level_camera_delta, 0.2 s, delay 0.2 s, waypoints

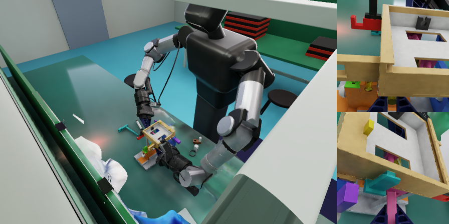R -114 749 712, 29 45 -85, -57 -63 -53, 10. L -60 772 600, -62 22 75, 75 -12 65, 11. Camera 871, 0 65 76, 100 0 0

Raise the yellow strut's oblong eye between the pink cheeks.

R500499499513499488490 L500500500500500500489
